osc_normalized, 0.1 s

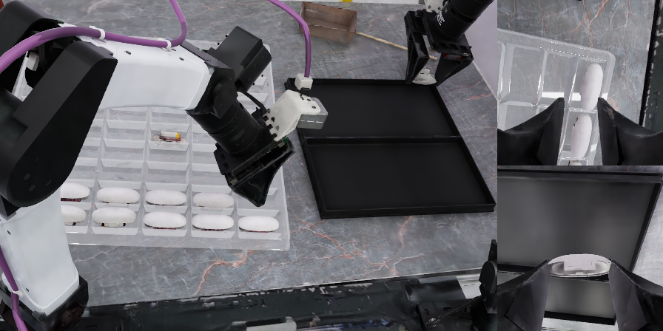R 451 -329 84, 18 11 -98, 4 -99 -10, 58. L 193 22 83, -8 -65 -76, -97 -12 21, 34. Camera -266 190 713, 61 -20 -77, -12 -98 16

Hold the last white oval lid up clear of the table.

[-0.036, 0.078, 0.027, 0.067, -0.069, 0.066, -0.08, 0.029, 0.012, 0.016, -0.063, 0.068, 0.068, 0.18]
